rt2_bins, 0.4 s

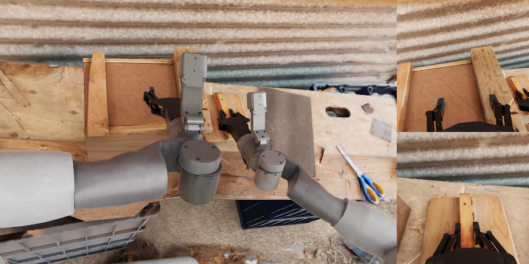R 561 -162 44, 84 10 -54, 12 -99 1, 19. L 491 49 264, 83 -4 -56, -3 -100 2, 72. Camera 144 201 871, 38 -29 -88, -10 -96 27

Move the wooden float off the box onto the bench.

0 127 128 127 128 128 128 255 127 105 128 128 128 134 0
